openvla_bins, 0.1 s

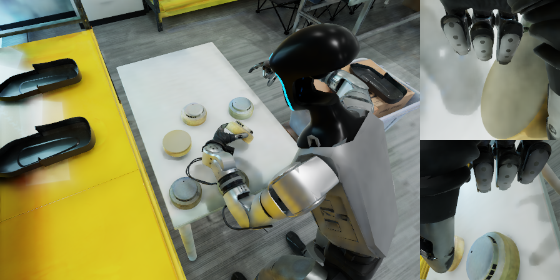R 186 -219 897, -65 76 8, 58 56 -59, 82, tips -18 -50 140, -19 -155 136, 1 -81 89, 15 -83 88, 31 -86 81. L 92 -22 813, 92 -18 34, -39 -37 85, 84, tips -19 52 140, -20 158 132, 2 85 88, 16 85 86, 31 91 82. Camera 660, 0 -61 -79

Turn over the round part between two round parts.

128 128 128 128 128 128 254 128 128 128 128 128 128 128 128 128 128 128 128 128 128 128 128 129 130 128 128 128 192 128 128 128 128 128 128 128 128 128 128 128 128 128 128 128
